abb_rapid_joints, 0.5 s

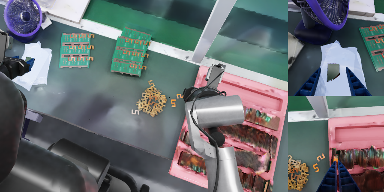R joints -14 -51 19 -109 144 -70 117, 399 -294 86, 41 4 -91, 9 -100 0, 3. L joints 0 71 -57 -123 -22 56 -16, 278 351 45, 65 18 -74, 26 -97 0, 54. Camera 135 -205 871, 23 11 -97, 41 -91 0
T_ROB_R: MoveAbsJ [-14.1,-51.0,18.6,-108.7,143.8,-70.4,117.5], vmax, fine, tool0;
T_ROB_R: g_MoveTo 2.9;
T_ROB_L: MoveAbsJ [-0.3,71.2,-56.9,-122.6,-21.8,56.5,-15.6], vmax, fine, tool0;
T_ROB_L: g_MoveTo 54.4;

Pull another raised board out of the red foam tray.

T_ROB_R: MoveAbsJ [-17.4,-58.8,17.8,-116.1,137.2,-75.5,123.0], vmax, fine, tool0;
T_ROB_R: g_MoveTo 0.0;
T_ROB_L: g_MoveTo 55.5;
